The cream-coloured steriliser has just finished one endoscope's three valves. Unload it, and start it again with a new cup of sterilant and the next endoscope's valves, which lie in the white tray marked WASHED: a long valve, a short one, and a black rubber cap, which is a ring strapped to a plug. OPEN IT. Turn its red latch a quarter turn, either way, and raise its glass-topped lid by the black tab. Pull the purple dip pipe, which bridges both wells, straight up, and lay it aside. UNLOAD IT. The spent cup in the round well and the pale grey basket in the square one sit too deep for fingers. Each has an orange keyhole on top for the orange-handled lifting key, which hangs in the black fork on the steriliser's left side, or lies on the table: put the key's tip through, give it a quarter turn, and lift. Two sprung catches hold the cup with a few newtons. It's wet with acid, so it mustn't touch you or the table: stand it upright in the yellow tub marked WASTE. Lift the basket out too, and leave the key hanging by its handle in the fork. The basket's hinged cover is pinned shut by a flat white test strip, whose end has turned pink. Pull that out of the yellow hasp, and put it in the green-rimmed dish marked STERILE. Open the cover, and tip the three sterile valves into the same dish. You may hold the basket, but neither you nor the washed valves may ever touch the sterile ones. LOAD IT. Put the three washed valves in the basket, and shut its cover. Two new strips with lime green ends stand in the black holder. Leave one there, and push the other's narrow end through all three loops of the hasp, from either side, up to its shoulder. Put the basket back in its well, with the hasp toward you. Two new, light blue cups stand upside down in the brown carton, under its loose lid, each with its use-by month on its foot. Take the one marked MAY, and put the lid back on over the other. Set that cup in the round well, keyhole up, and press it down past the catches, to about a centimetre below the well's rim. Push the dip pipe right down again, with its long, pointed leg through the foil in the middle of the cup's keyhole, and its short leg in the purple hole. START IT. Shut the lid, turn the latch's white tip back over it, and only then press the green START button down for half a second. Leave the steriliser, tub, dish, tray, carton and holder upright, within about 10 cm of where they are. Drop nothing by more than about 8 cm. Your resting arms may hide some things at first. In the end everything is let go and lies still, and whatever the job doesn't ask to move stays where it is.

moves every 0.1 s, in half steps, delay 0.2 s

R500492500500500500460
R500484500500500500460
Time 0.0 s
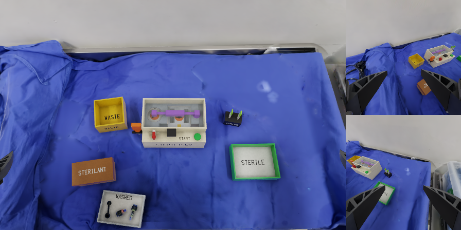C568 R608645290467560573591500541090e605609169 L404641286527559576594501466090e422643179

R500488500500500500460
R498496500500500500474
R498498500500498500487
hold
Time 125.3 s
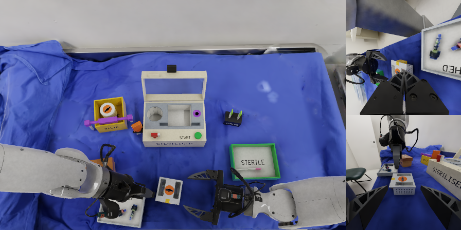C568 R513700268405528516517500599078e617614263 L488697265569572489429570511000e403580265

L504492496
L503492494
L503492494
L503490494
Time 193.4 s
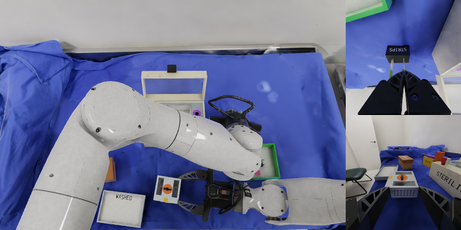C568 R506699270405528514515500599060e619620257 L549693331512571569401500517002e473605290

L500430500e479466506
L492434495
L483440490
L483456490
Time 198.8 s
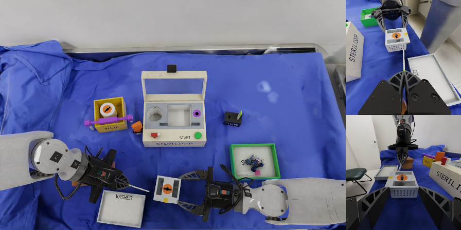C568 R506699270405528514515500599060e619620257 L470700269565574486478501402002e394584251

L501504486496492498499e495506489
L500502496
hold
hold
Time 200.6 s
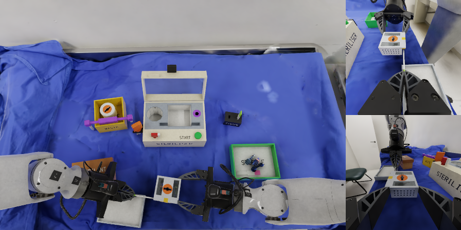C568 R506699270405528514515500599060e619620257 L475701265570571490486499401002e392587249

L506500499
L508500499
L508500499
L506498497
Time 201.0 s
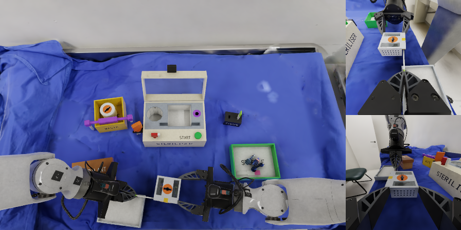C568 R506699270405528514515500599060e619620257 L476701265570571490486499401002e392587249

L506500497
L504500500
hold
hold
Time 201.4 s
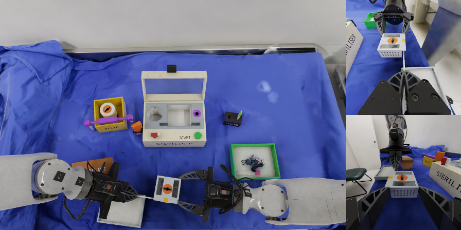C568 R506699270405528514515500599060e619620257 L477701264570571490486499401002e393587250

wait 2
L502500498
hold
L504500498
L506500499
L506500499
L506500499
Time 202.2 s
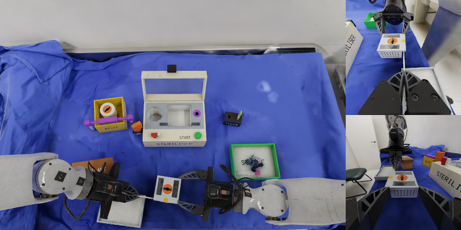C568 R506699270405528514515500599060e619620257 L477701264570571490486499401002e393587250

L506500499
L506500497
L506500497
L506500499
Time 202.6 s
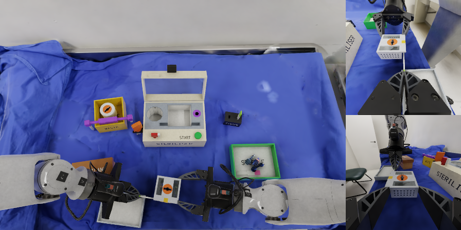C568 R506699270405528514515500599060e619620257 L478701264570571489486499401002e393588251

L508498499
L506500499
L506500499
L506500499
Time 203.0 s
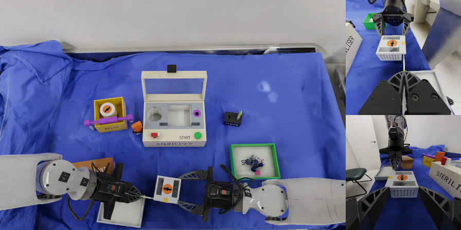C568 R506699270405528514515500599060e619620257 L480701264570571489486499401002e393588252

L506500499
L504500498
L504500498
L506500499
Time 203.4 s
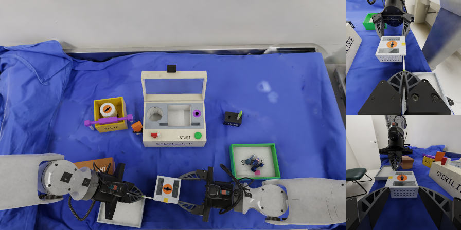C568 R506699270405528514515500599060e619620257 L480701264570571489486499401002e394588253

L506500497
L506500497
L506500499
L506500499
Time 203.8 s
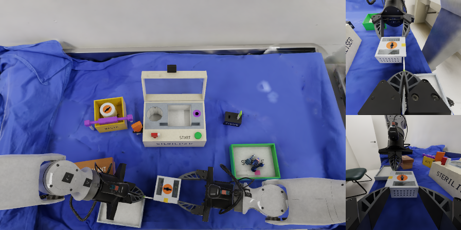C568 R506699270405528514515500599060e619620257 L481701264570571490486499401002e394588253

L506500499
L506500497
L506500497
L506500499
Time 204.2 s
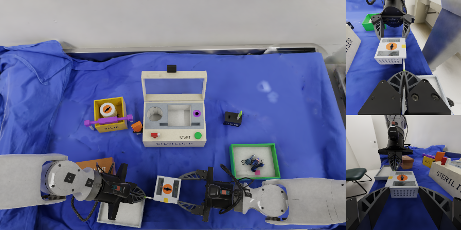C568 R506699270405528514515500599060e619620257 L483701264570571490486499401002e394588254

L506500499
L506500499
L506500497
L506500497
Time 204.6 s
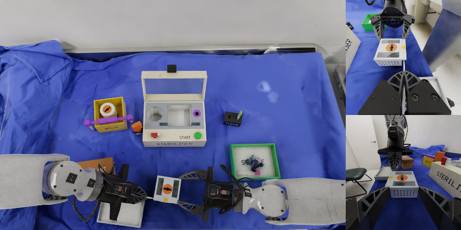C568 R506699270405528514515500599060e619620257 L484701263570571489486499401002e395589255

L506500499
L506500499
L506500499
L506500497
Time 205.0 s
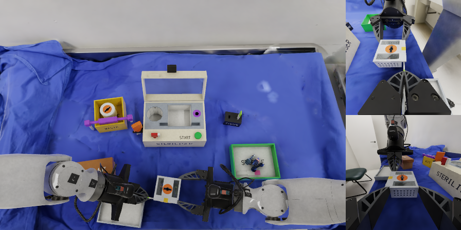C568 R506699270405528514515500599060e619620257 L485701263570571490486499401002e395589256

L506500497
L506500499
L506500499
L506500499
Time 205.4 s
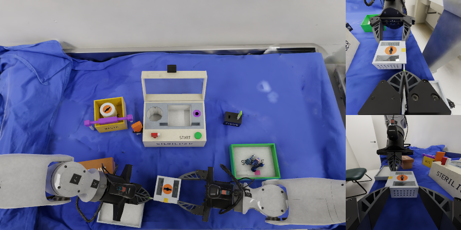C568 R506699270405528514515500599060e619620257 L486701263570571489486499401002e396589256

L506500497
L506500499
L506500499
L506500499
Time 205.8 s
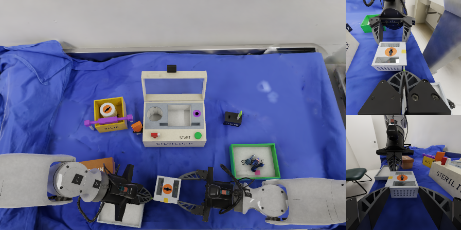C568 R506699270405528514515500599060e619620257 L487701263570571489486499401002e396589257

L506500497
L500500500
L500500500
hold
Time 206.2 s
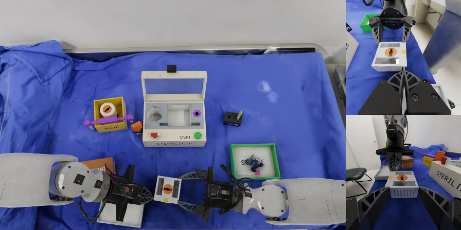C568 R506699270405528514515500599060e620620257 L487702263570571490486499401002e396590258

hold
hold
L500500500500500500514
L500500500500500500513
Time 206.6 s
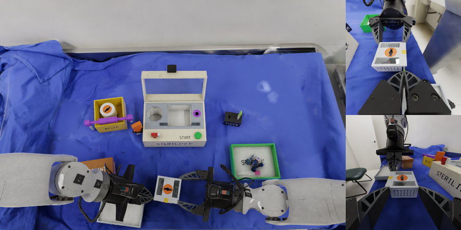C568 R506699270405528514515500599060e619620257 L487702263570571489486499401002e396590258

L500500500500500500509
hold
hold
hold
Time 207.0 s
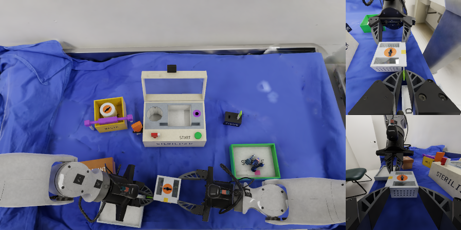C568 R506699270405528514515500599060e619620257 L487702263570571489486499401014e396589257

L496490502
L490480501
L488462503
L487450505
L495454508502498500540
L497464508502498500540
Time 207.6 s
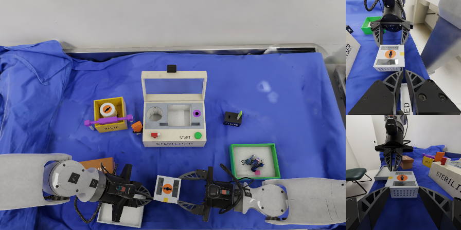C568 R506699270405528514515500599060e619620257 L485695262570571488485498401014e394586252

L500480504502500500540
L500494504502500500539
L498500500500500500527
L498500500500500500511
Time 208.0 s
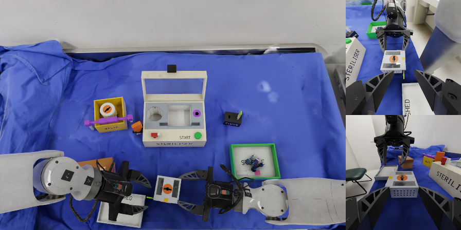C568 R506699270405528514515500599060e619620257 L485691263570571489486499401075e392583247

hold
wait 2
L498502500502504502500e503496506
L498502496505518509500e512488523
L497502494512536517500e528474545
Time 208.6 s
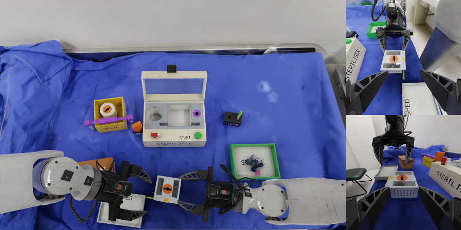C568 R506699270405528514515500599060e619620257 L485691263569571489485499401085e393582249

L497502492518552522500e544462565
L497502490523566528500e561456578
L499502494527576531500e578454586
L506500497529582531500e596454588
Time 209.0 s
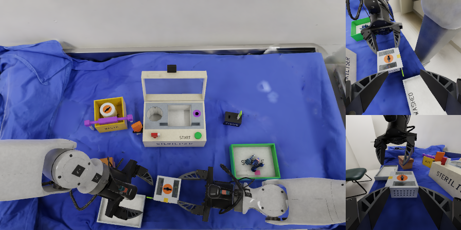C568 R506699270405528514515500599060e619620257 L483692262551583478452506412085e402576259

L514500501533584531500e610458585
L526496501534586527500e621464576
L538494498532582521500e625472562
L547494494529576515500e622480550
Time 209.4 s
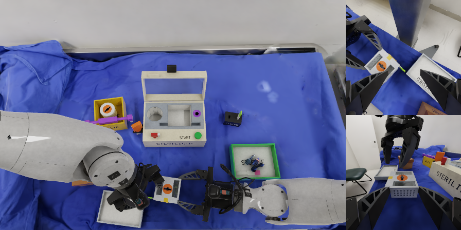C568 R506699270405528514515500599060e619620257 L485692264517597480410506456085e421568275

L551494489525568512500e613488537
L550494485521556508500e598494526
L544494480516542504500e575498515
L526498482508526501500e545500508
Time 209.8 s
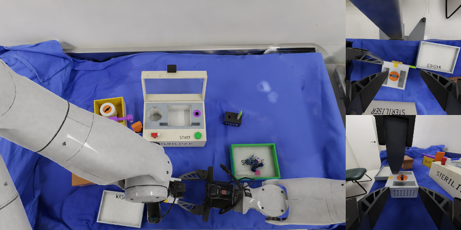C568 R506699270405528514515500599060e619620257 L494690264501600496400501503085e441565283

L511500489502512500500e520500504
L505500494
L502500496
L502500496
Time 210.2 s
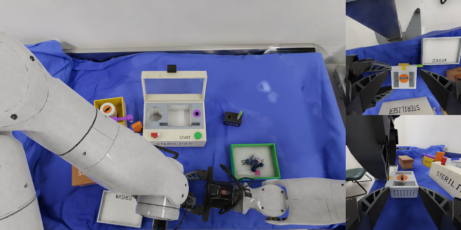C568 R506699270405528514515500599060e619620257 L497690262500600500401500514085e449564284

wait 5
R500512500
R500524500
R502522502
R502520504
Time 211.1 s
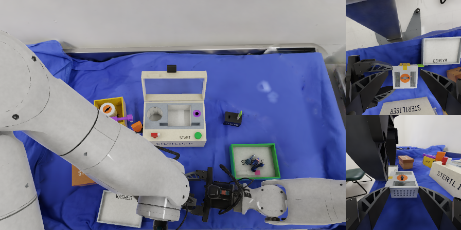C568 R506701269405528514515500599060e619621258 L498690262500600500401500514085e449564284

R502522504
R504518504
R502512504
R502506504502500500515
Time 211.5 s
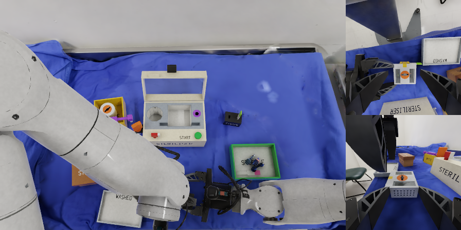C568 R506704269405528514514500599060e617623259 L498690262500600500401500514085e449564284

R502504504502500500515
R504504504500500500512
R504504504
R504504504
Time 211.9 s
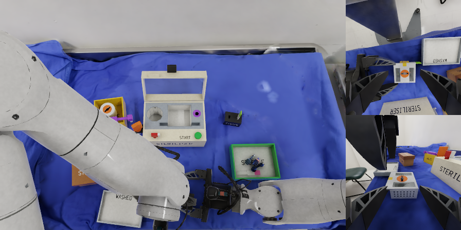C568 R506705269405527513514500599074e617624259 L498690262500600500401500514085e449564284

R502504504
R502502504
R512498501
R520496498
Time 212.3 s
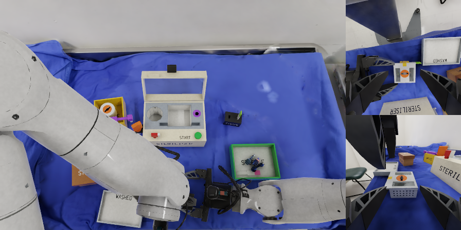C568 R506705270405527513514500599074e617623259 L498690262500600500401500514085e449564284

R522494498
R523470494
R527448495
R518450496500502500479
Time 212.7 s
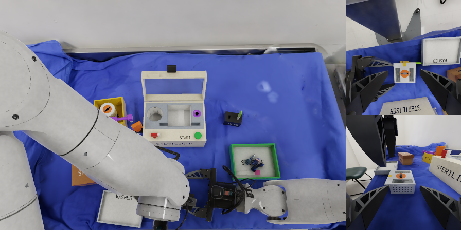C568 R510703269405528513514500599074e620620256 L498690262500600500401500514085e449564284

R510460499500502500479
R502476496500500500488
R500490500
R498496498
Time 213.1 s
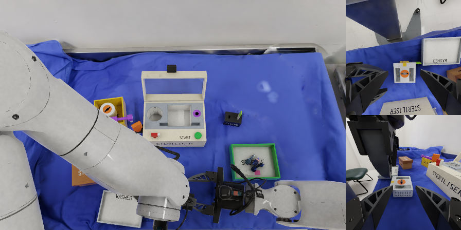C568 R513695269405528514515499599053e624615252 L498690262500600500401500514085e449564284

R500498498
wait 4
R508500517e500494504
R528496559e499482510
R545490595e501472514
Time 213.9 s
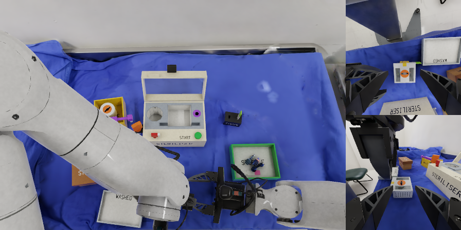C568 R513694270405527514514500599053e624613252 L498690262500600500401500514085e449564284

R540486588e501476512
R522494544e499488506
R509502513
R504504500
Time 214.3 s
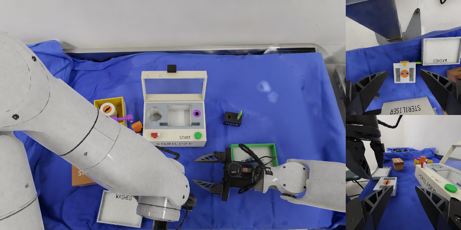C568 R519692284405528514514500599053e624610254 L498690262500600500401500514085e449564284

R504502502
R504502502
R502502502
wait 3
L498512500
L498524498
L498526498
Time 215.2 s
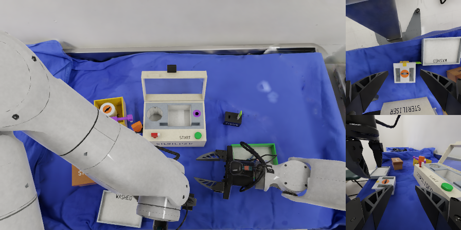C568 R520692284405528514515500599052e624610254 L498690261500600500401500514085e450565285

L498528498
L498530500
L496530500
L498530498
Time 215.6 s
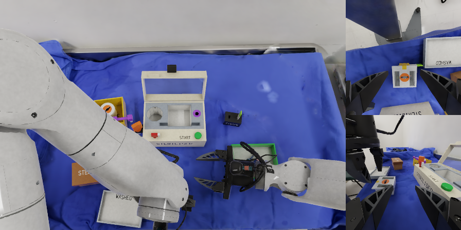C568 R520692284405528514515500599052e624610254 L497696261500600500401500514085e452569287

L498522500
L500520500
L500522502
L500518500
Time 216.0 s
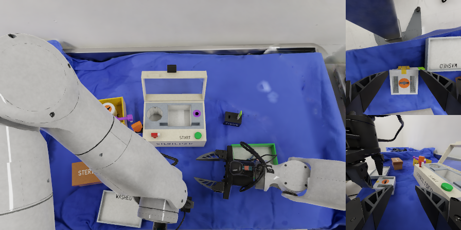C568 R520692284405528514515500599052e624610254 L497701261500600499401500514085e454573288

L500512502
L500506504502500500460
L500504502502500500460
L500502500500500500460
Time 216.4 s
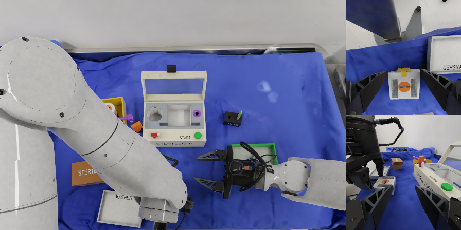C568 R520692284405528514515500599052e624610254 L497703261500600500401500514072e456575289

L500502500500500500460
L500502500500500500460
L500502500500500500460
L500486500
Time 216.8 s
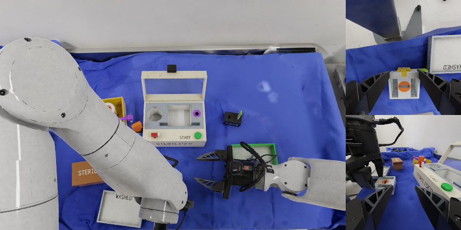C568 R520692284405528514515500599052e624610254 L497703261500600500401500514072e455574289

L500470500
L502452504
L501442506
L506436523
L508434537
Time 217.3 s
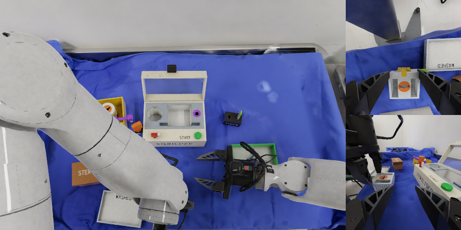C568 R520692284405528514515500599052e624610254 L497695260499600499401500514072e452568286

L510436547
L510438547
L508452539
L507466529
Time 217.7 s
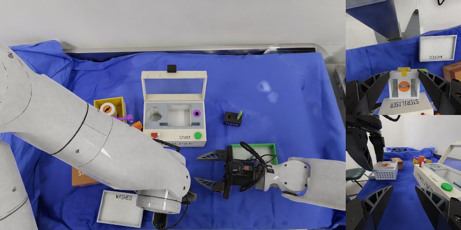C568 R520692284405528514515500599052e624610254 L497683266499600499401499515072e445560281

L505484515
L503494510
L502498504
L502498504
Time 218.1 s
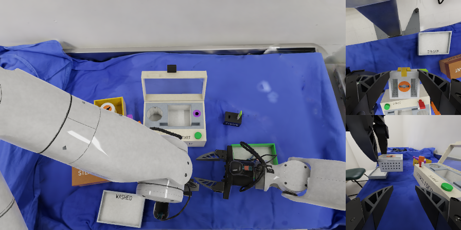C568 R520692284405528514515500599052e624610254 L498679269500600500401500514072e442557278

L502498504
L502498504
L500498504
hold
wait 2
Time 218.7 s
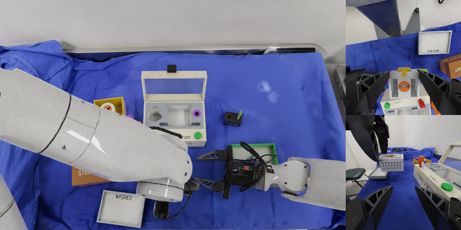C568 R520692284405528514515500599052e624610254 L498678269500600500401500514072e442557279

L505500507e498506504
L521500528500500498490e497518512
L543500554501500494490e494536522
L555500580501498494490e493554529
L557502598501496494490e493568533
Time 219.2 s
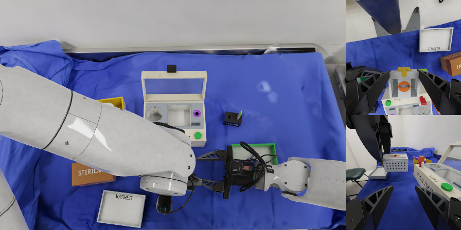C568 R520692284405528514515500599052e624610254 L502678276501600501401501514072e442561281

L552504611501492494490e491578533
L533510616498488496490e491584529
L513516614498484498490e490586525
L494522606498484502490e492582519
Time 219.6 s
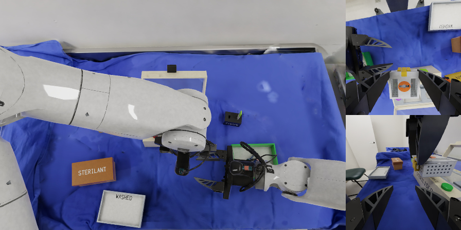C568 R520692284405528514515500599052e624610254 L511678298503600502401503511072e440574286

L482526587496484504490e495572514
L476526562496486504490e495556508
L483520534496492502490e496534504
L495510512e498514502
